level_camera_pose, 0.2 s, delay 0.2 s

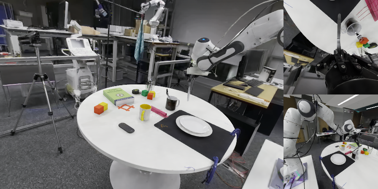R 408 303 1122, 10 87 48, -99 4 14, 20. Camera 576, 4 38 92, 99 -11 0
R602576531510587548401504514020

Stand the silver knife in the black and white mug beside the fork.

R582570552519570569403500526000
